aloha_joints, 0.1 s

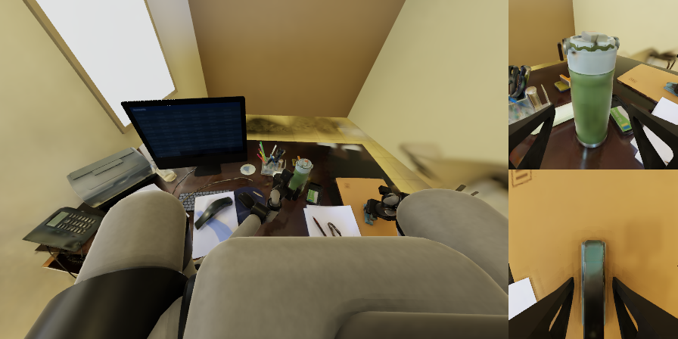R joints 12 33 31 -93 28 63 -9, 405 -532 36, 38 -18 -91, -42 -91 0, 47. L joints 14 11 -37 -103 -5 2 -9, 495 -134 165, 70 -70 -11, -71 -71 0, 88. Torso joints 709. Base. Camera 62 60 683, 70 -1 -72, -1 -100 1
[0.239, 0.193, -0.646, -1.790, -0.091, 0.032, -0.156, 0.97, 0.214, 0.584, 0.547, -1.623, 0.480, 1.101, -0.152, 0.52, 0.709, 0.000, 0.000, 0.000]

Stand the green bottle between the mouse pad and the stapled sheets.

[0.235, 0.181, -0.646, -1.773, -0.097, 0.028, -0.157, 0.99, 0.215, 0.582, 0.547, -1.637, 0.478, 1.105, -0.145, 0.53, 0.709, 0.000, 0.000, -0.001]
